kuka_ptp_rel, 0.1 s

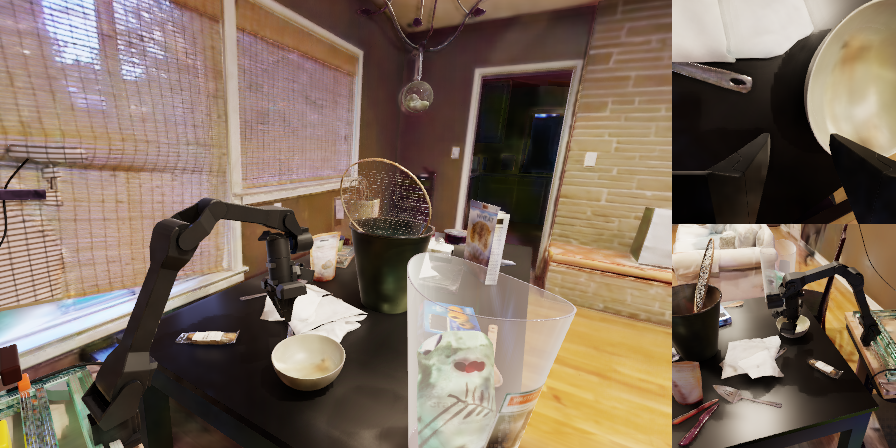R joints 6 116 101 -80 14 26, 368 0 109, -6 -24 -97, -32 -92 25, 41. Camera -82 -591 516, 71 67 -23, 69 -72 3

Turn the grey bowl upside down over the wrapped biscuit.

PTP_REL {A1 -0.10, A2 0.52, A3 -0.64, A4 1.12, A5 0.38, A6 -0.23}
GRIP(40.6)
